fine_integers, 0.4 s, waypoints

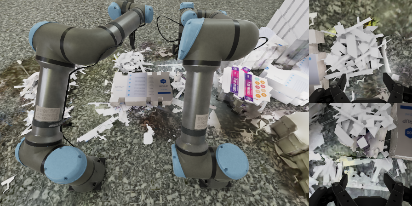R 691 -227 100, -27 -4 -96, -15 99 0, 88. L 795 112 143, 1 1 -100, 100 2 1, 88. Camera -117 -14 744, 57 -1 -82, -2 -100 0
69053,-22681,9956,2182,-28554,290,8758,79466,11174,14257,21990,22422,127,8758

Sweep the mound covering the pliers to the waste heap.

69011,-22775,9469,2186,-28712,326,8760,78838,-732,10051,21017,23349,2,8760
